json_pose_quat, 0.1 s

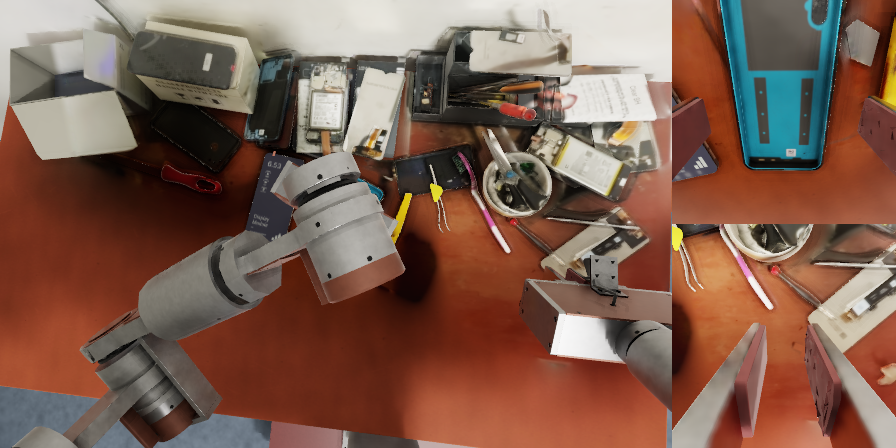R 411 -188 142, 35 0 -94, 0 -100 0, 20. L 472 111 62, 1 2 -100, -42 -91 -2, 84. Camera 399 61 661, 11 9 -99, 9 -99 -8
{"right": {"position": [0.411, -0.188, 0.142], "rotation": [0.002, -0.984, 0.003, -0.177], "gripper": 0.020}, "left": {"position": [0.472, 0.111, 0.062], "rotation": [0.011, -0.977, 0.214, -0.004], "gripper": 0.084}}

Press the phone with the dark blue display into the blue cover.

{"right": {"gripper": 0.019}, "left": {"position": [0.472, 0.110, 0.067], "rotation": [0.004, -0.977, 0.214, -0.001]}}
